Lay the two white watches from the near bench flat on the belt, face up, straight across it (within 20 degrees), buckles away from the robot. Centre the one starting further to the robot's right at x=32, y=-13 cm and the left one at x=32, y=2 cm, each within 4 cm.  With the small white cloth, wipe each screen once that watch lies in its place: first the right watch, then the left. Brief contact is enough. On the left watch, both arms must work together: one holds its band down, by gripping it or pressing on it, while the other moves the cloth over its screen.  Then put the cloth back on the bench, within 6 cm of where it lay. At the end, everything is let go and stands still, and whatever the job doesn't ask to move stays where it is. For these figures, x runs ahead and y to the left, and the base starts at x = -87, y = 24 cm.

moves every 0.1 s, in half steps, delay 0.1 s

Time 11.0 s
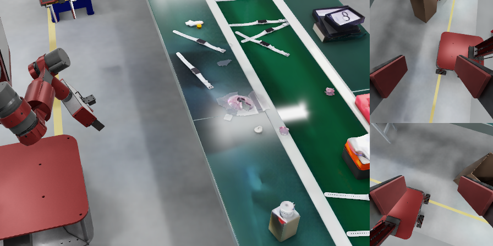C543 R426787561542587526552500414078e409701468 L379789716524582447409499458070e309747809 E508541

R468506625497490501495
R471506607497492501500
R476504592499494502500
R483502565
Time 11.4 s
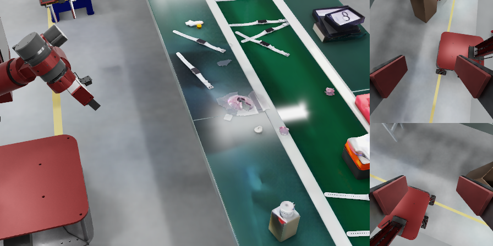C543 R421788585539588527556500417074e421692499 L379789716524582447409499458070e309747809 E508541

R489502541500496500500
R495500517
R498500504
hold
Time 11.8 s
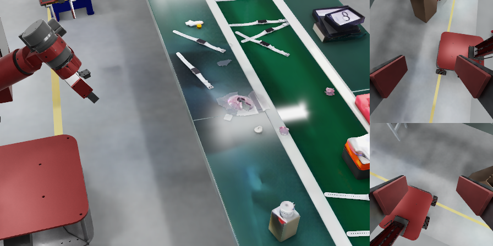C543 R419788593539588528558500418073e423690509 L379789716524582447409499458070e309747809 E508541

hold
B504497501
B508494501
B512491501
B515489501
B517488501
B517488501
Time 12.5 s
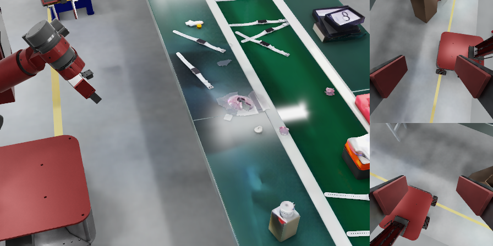C543 R421788592539588528558500418073e426690509 L381789715524582447409499458070e312747809 E508541

B517488501
B517488501
B516488501
B516488501
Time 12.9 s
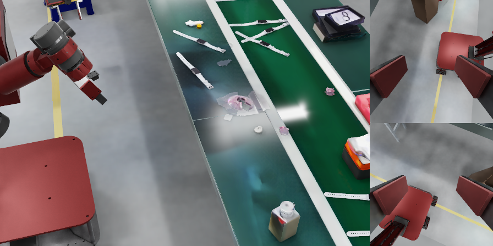C543 R426788590539588528558500419073e431690507 L386789713524582447409499458070e316747807 E508541

B516488501
B517488501
B517488501
B517488502
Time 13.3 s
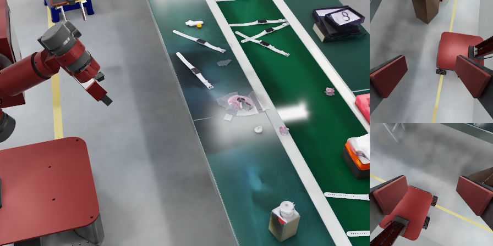C543 R431788589539588528558500419073e436690505 L391789712524582447410499457070e321747805 E508541

B517488502
B516488501
B516488501
B516488501
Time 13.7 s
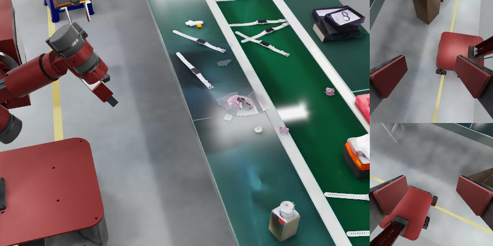C543 R436788588539588528558500419073e441690504 L395789710524582447410499457070e325747803 E508541

B517488501
B517488502
B517488502
B517488502
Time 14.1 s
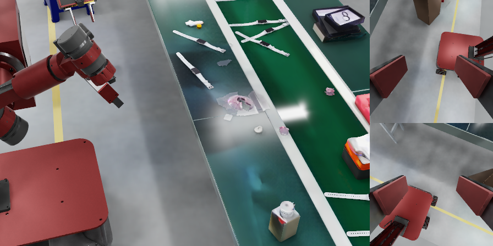C543 R441788586539588528558500419073e446690503 L400789709524582447410499457070e329747802 E508541

B516488501
B516488501
B516488501
B516488501
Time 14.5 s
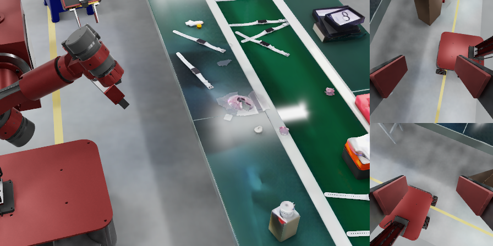C543 R445788585538588528559500419073e451690501 L404789707524582447410499457070e334747800 E508541

B517488501
B517488501
B517488501
B517488502
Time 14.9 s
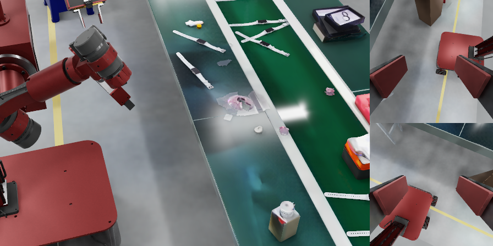C543 R450788583538588528559500419073e455690500 L408789706524581447410499457070e338747799 E508541

B516488502
B516488502
B516488501
B516488501
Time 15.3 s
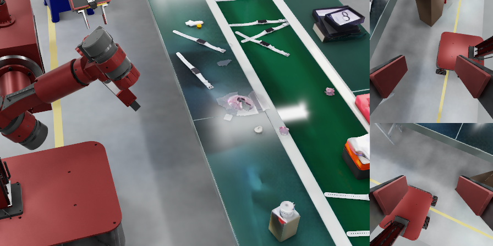C543 R455788582538588528559500419073e461690498 L413789704525582447410499456070e342747797 E508541

B517488501
B517488501
B517488501
B517488501
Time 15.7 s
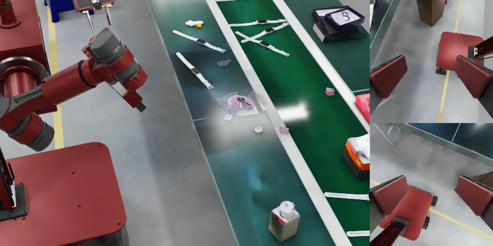C543 R460788580538588528559500419073e465690497 L418789703525582448410499456070e347747795 E508541

B516488502
B516488502
B516488502
B516488501
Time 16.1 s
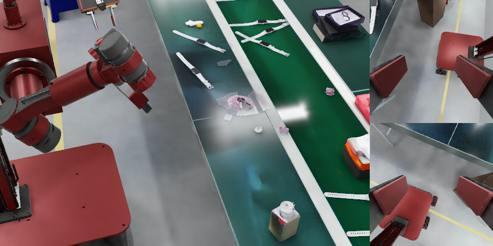C543 R465788579538588528559500419073e470690496 L423789701525582448410499456070e351747794 E508541

B517488501
B517488501
B517488501
B517488501
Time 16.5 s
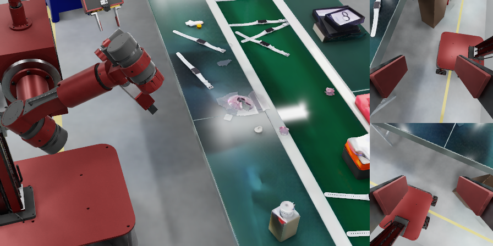C543 R469788578538588528559500420073e475690494 L427789700525582448410499456070e356747792 E508541

B516488501
B516488502
B516488502
B516488502
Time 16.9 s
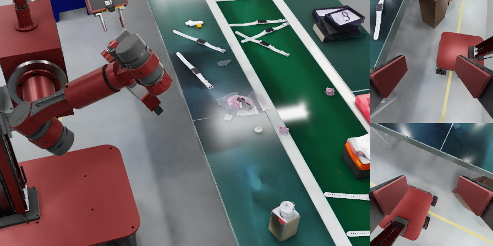C543 R474788576538588528559500420073e480690493 L432789698525581448410499456070e360747790 E508541

B517488502
B517488501
B517488501
B517488501
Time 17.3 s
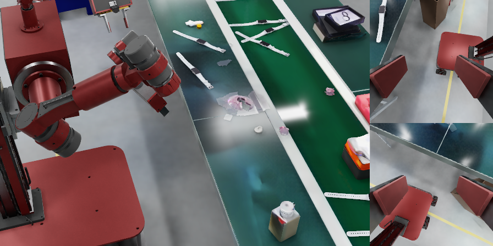C543 R478788575538588528560500420073e485690492 L436789697525582448410499456070e364747789 E508541

B516488501
B516488501
B516488502
B516488502
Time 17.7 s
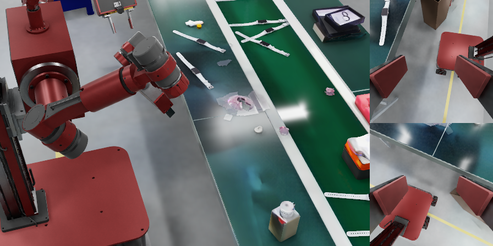C543 R484788573538588529560500420073e490690490 L441789695525582448410499455070e369747787 E508541

B517488501
B517488501
B517488501
B517488502
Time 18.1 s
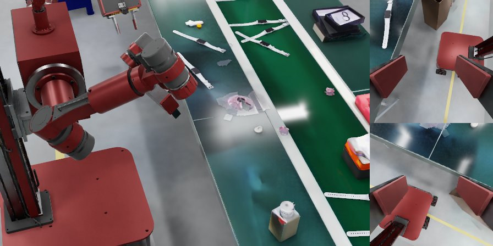C543 R489788572538588529560500420073e495690489 L445789694525582448411499455070e373747786 E509541

B516488502
B516488501
B516488501
B516488501
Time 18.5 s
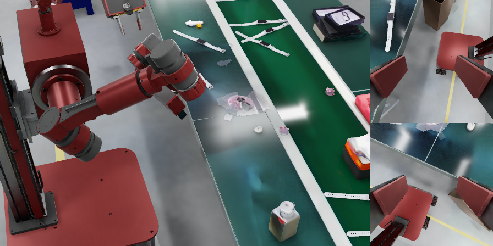C543 R494788571538588529560500420073e500690487 L450789693525582448411499455070e378747784 E509541

B517488501
B517488501
B517488502
B517488502
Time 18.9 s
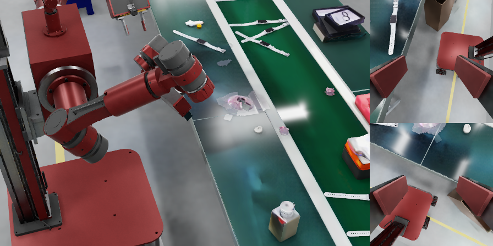C543 R498788570538588529560500420073e505690486 L454789691525582448411499455070e382747783 E509541

B516488502
B516488501
B516488501
B516488501
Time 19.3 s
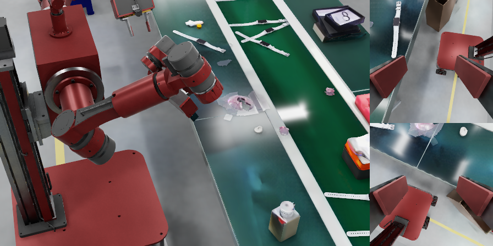C543 R503788568538588529560500420073e510690485 L459789690526582448411499455070e386747781 E509541

B517488501
B517488501
B517488501
B516487501
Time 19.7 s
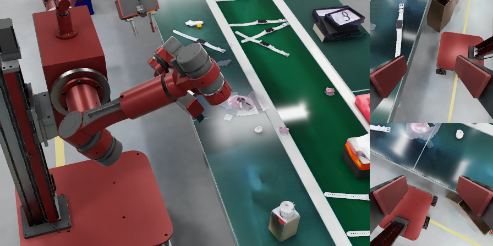C543 R508788567538588529561500420073e515690483 L464789688526582448411499455070e391747779 E509541

B516487502
B516488502
B516488502
B517488501
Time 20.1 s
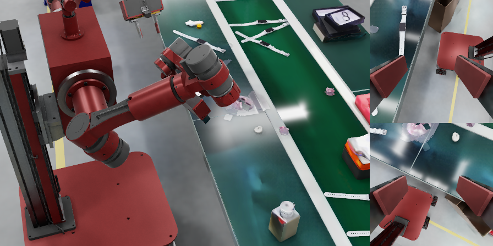C543 R513788565538588529561500421073e520690482 L468789687526582448411499454070e395747778 E509541

B517488501
B517488501
B517488501
B516488501
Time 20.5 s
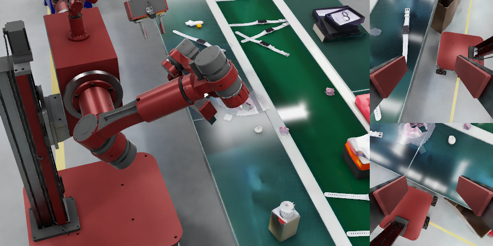C543 R518788564538588529561500421073e525690481 L473789686526582448411499454070e400747776 E509541

B516488501
B516488502
B516488502
B517488501
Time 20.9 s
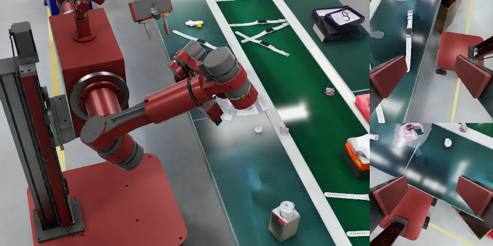C543 R522788563538588529561500421073e530690480 L478789684526581448411499454070e404747775 E509541

B517488501
B517488501
B517488502
B516488502
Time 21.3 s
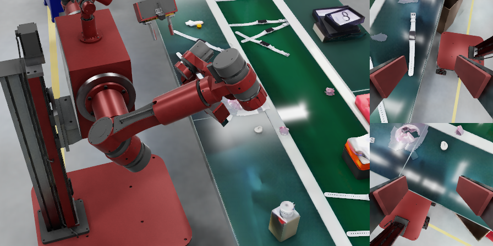C543 R527788561538588529561500421073e535690478 L482789683526582448411499454070e409747773 E509541

B516488501
B516488501
B516488501
B516488501
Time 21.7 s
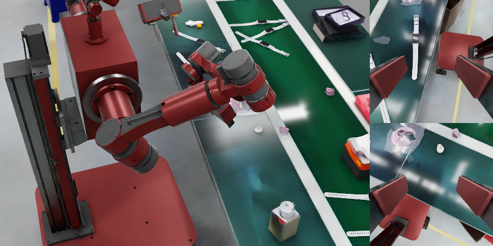C543 R532788560537588529561500421073e540690477 L487789681526582448411499454070e413747772 E509541

B517488501
B517488502
B517488502
B517488501
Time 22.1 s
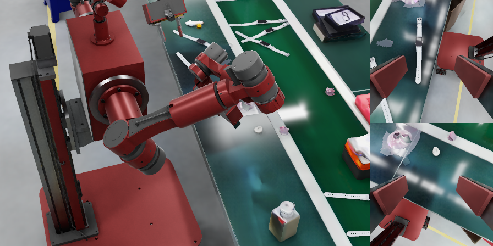C543 R537788559537588529562500421073e545690476 L491789680526582448411499454070e417747770 E509541

B516488501
B516488501
B516488501
B516488502
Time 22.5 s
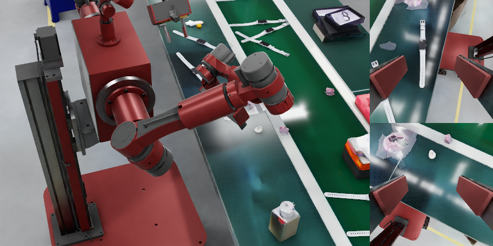C543 R542788558537588529562500421073e550690475 L496789679526582448412499453070e422747769 E509541

B516488501
B517488501
B517488501
B517488502
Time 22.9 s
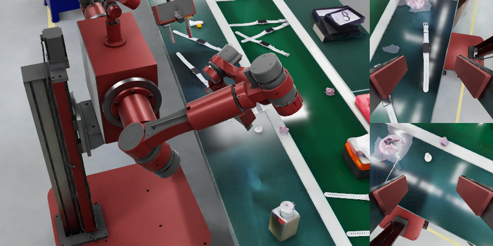C543 R546788557537588529562500421073e555690473 L500789678526582448412499453070e426747767 E509541

B517487502
B516487502
B516488501
B516488501
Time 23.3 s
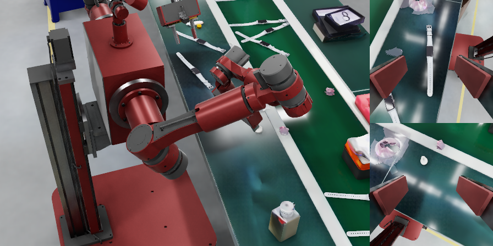C543 R551788555537588530562500422073e560690472 L505789676527582448412499453070e430747766 E509541

B516488501
B517488501
B517488501
B517488501
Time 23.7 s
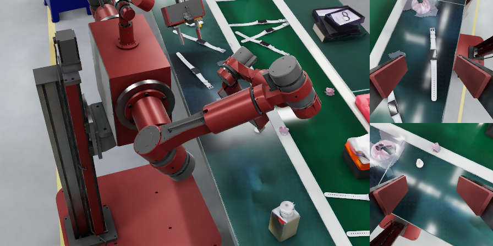C543 R556788554537588530562500422073e565690471 L510789675527582449412499453070e435747764 E509541

B516488502
B516488502
B516488502
B516488501
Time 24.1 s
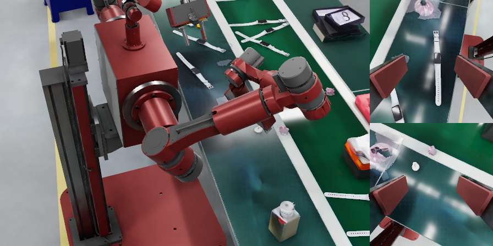C543 R561788553537588530562500422073e570690470 L514789673527582449412499453070e440747763 E509541

B512491501
B508493501
B505496500
hold
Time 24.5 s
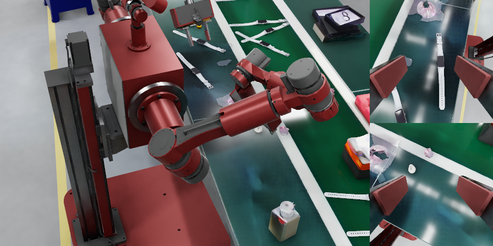C543 R565788552537588530562500422073e574690469 L518789672527582449412499453070e443747762 E509541

hold
hold
hold
L495520488495500497492
L487542478489498495492
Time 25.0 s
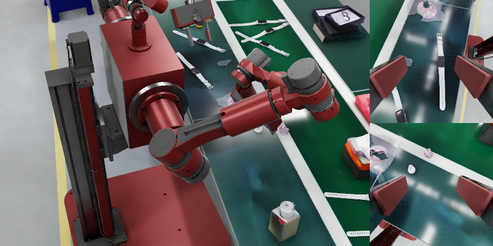C543 R565788552537588530562500422073e574690469 L519790672527581448412499452068e442748762 E509541

L480564470484498492485
L477574466480498490487
L479564471482498491489
L482550478486498493492
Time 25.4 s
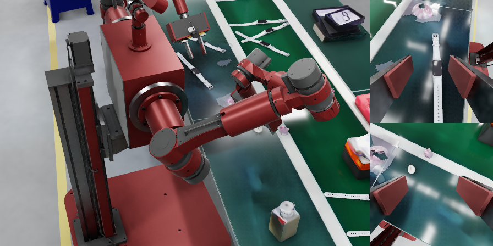C543 R565788552537588530562500422073e575690469 L515802666533572439413500451049e432755762 E509541

L490528488494500499500
L496508498
hold
hold
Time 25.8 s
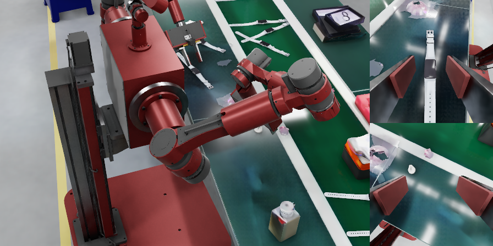C543 R565788552537588530563500422073e575690469 L513807663534569436413498451044e428757761 E509541

hold
L505518494
L508534488
L505534491
L503526495
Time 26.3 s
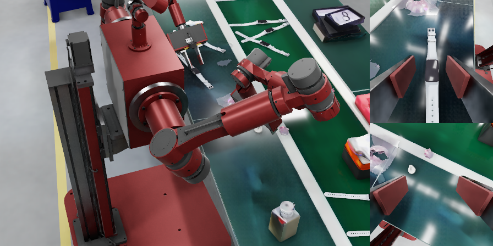C543 R565788552537588530563500422073e575690469 L514810662535569436413499451044e429758761 E509541

L502522496
L501520498
L500512500
L499504502
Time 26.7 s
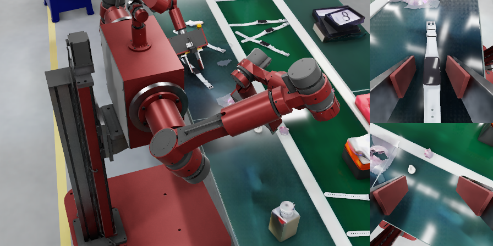C543 R565788552537588530563500422073e575690469 L514815662534569436412499452044e431760761 E509541

L500500500500500500460
L500500500500500500460
L500500500500500500478
L500500500500500500478
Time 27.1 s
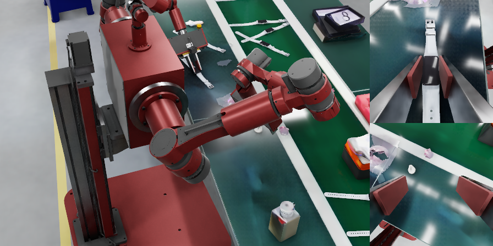C543 R565788552537588530563500422073e575690469 L514816662534569436412499452023e431760761 E509541

L500500500498500499478
hold
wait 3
L500472500
L500442500
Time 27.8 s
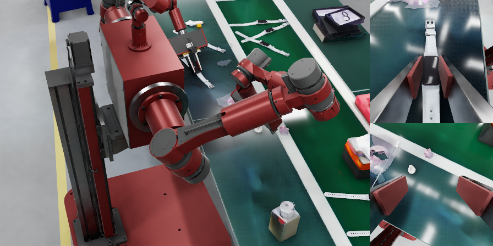C543 R565788552537588530563500422073e575690469 L514815662534569436412499452023e431760761 E509541

L519428489501496498490
L535426480501492498490
L568448458501482498490
L595474441501470498490
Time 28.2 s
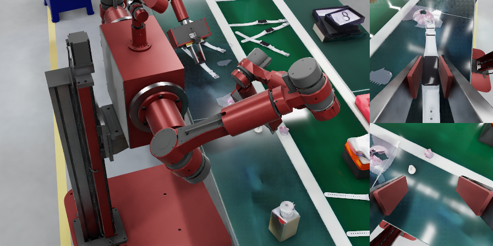C543 R565788552537588530563500422073e575690469 L520802659539569438416498445023e439757761 E509541

L603490431501470498490
L604496432502472496490
L605500430501472498490
L604500429501470498490
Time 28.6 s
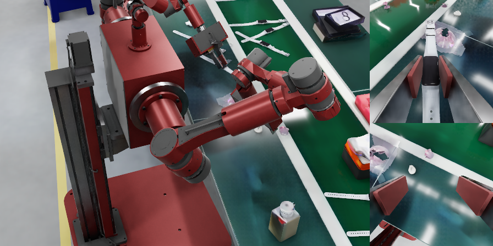C543 R566788552537588530563500422073e575690469 L542799646553568450432498426022e472758753 E509541

L604500429501470498490
L602500429501470498490e634482400
L602500429500470500490e622470394
L605496430503472499490
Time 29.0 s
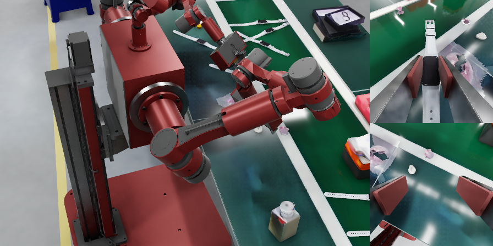C543 R566788552537588530563500422073e575690469 L564800632563569464453498412022e501759734 E509541

L603498431503470499490
L603498431501470498490
L600500432500470500490
L601500430500468500490e560468369
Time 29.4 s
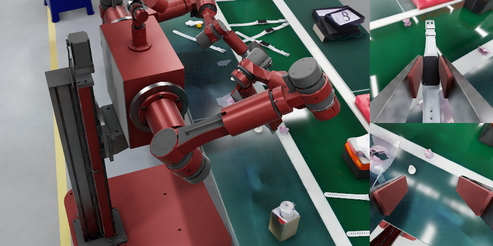C543 R566788552537588530563500422073e575690469 L587799619570569481475498403022e520754709 E509541

L599498429500470500490e550464364
L598498427500472500490
L597500433500470500490
L596504432500470500490
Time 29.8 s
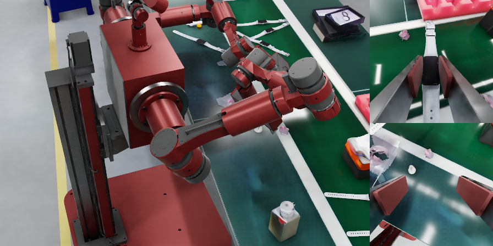C543 R566788552537588530563500422073e575690469 L609799605573569498499498400022e530749680 E509541

L578522448500480500490
L557538455500490500490
L539546468
L529548474
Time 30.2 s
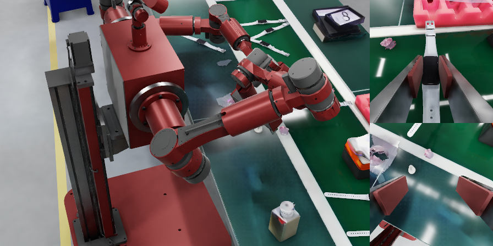C543 R566788552537588530563500422073e575690469 L624803596572568508512498401022e531751657 E509541

L514530487
L501508494
hold
hold
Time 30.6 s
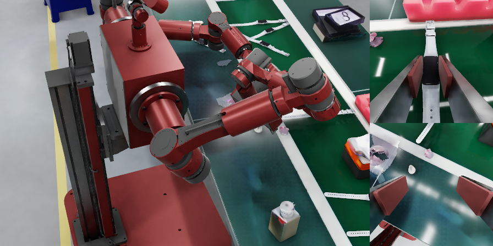C543 R566788552537588530563500422073e575690469 L628810593572569508513498401022e530755650 E509541

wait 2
L504518502502502501490
L508534502
L504532500
L500524500
L500512500
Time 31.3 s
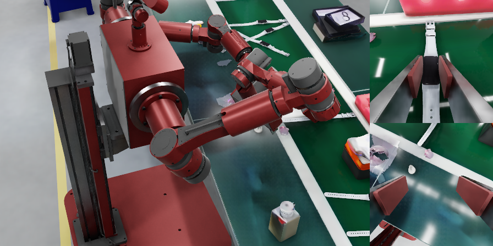C543 R566788552537588530563500422073e575690469 L628814593572569508511499401022e530757650 E509541

hold
L500500500498502499518
L500500500498502499518
L502500501500500500510
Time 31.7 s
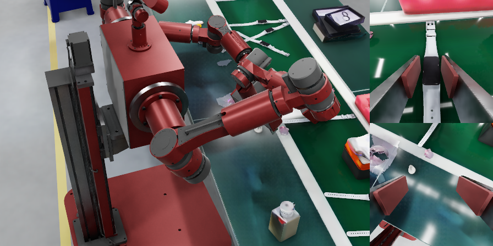C543 R566788552537588530563500422073e575690469 L629815593572569507511499401035e530758650 E509541

hold
hold
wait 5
L494472499
L487444498
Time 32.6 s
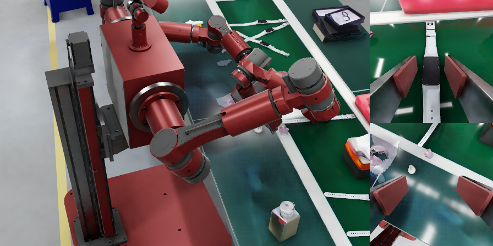C543 R566788552537588530563500422073e575690469 L628815593572569507511499401040e530757651 E509541

L476430512500502500500
L464428527502504501500
L447450560501510503500
L430480584500516504500
